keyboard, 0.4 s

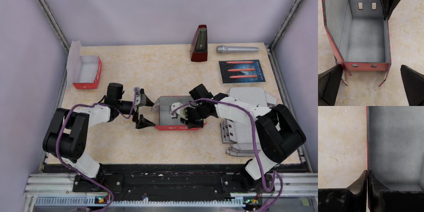R 100 917 406, -54 84 1, 1 0 100, 2. L -59 869 444, 96 26 1, 2 0 -100, 90. Camera 969, -3 87 49, 100 4 0

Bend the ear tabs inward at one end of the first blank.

R> a1 s1 x2 L> a36 f5 w13 q4 l3
